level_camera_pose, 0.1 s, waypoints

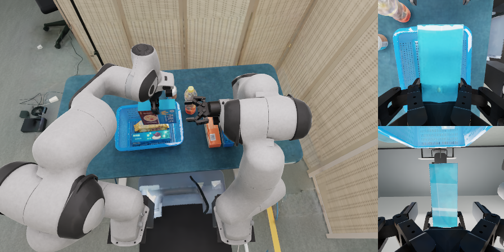R -11 852 528, -100 -1 -9, 9 0 -100, 85. L -144 796 516, 0 100 0, 8 0 -100, 45. Camera 1100, 0 89 47, 100 0 0
R497713382400499491509500400085 L464699379500600500508500400045

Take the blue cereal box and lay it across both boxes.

R486713381400501492508499400085 L464699379500600500508500400025
